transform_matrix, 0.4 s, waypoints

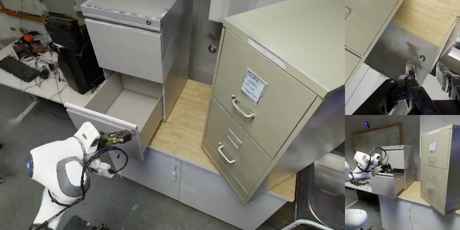R 470 16 422, 85 -25 -47, -2 86 -51, 28. Camera 107 -351 1113, 57 29 -77, 45 -89 0
matrix: -0.531 -0.023 0.847 0.470 -0.441 0.861 -0.253 0.016 -0.724 -0.508 -0.467 0.422; gripper: 0.028

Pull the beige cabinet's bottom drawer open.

matrix: -0.683 0.106 0.722 0.490 -0.084 0.971 -0.222 -0.017 -0.725 -0.212 -0.655 0.382
